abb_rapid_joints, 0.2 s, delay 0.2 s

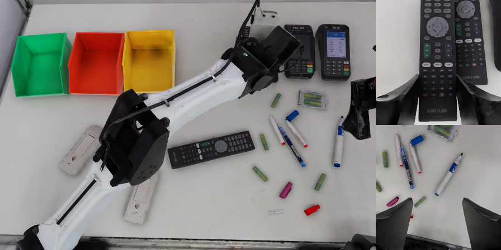R joints -8 65 60 -54 -13 -19, 258 -314 176, 54 15 -83, 26 -96 0, 73. L joints -50 151 134 -34 -33 -30, 464 -123 54, 77 -7 -64, -11 -99 -3, 50. Camera 1 3 703, 42 4 -91, 2 -100 -4
T_ROB_R: MoveAbsJ [-7.6,65.0,60.3,-53.6,-13.1,-19.2], vmax, fine, tool0;
T_ROB_R: g_MoveTo 73.2;
T_ROB_L: MoveAbsJ [-49.8,150.6,134.4,-33.7,-32.8,-29.8], vmax, fine, tool0;
T_ROB_L: g_MoveTo 50.2;

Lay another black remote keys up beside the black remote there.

T_ROB_R: g_MoveTo 73.9;
T_ROB_L: MoveAbsJ [-48.0,152.6,136.7,-29.7,-35.6,-30.0], vmax, fine, tool0;
T_ROB_L: g_MoveTo 36.4;
